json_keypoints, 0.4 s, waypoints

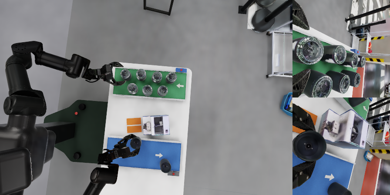R 503 55 135, 64 28 -71, 40 -92 0, 69. L 375 494 107, 79 22 -58, 27 -96 1, 94. Camera 542 259 1283, -2 8 -100, 99 11 -1
{"right": {"points": [425.2, 21.3, 220.4, 484.8, 95.5, 134.8, 520.2, 13.8, 135.0]}, "left": {"points": [280.5, 467.9, 175.9, 390.5, 439.6, 107.1, 359.2, 549.2, 106.4]}}

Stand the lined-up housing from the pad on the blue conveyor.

{"right": {"points": [473.1, 7.1, 221.1, 552.4, 44.2, 135.7, 560.1, -3.1, 135.7]}, "left": {"points": [287.9, 468.7, 168.4, 397.9, 440.4, 99.7, 367.0, 549.8, 99.2]}}
